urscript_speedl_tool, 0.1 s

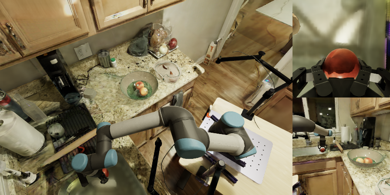R -251 1034 196, 17 98 2, -58 9 81, 60. Camera 1017, 0 81 59, 100 0 0

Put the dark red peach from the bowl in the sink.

speedl(in_tool([0.041, -0.045, 0.267, 0.00, 0.00, 0.00]), a=5)
rq_move(75)
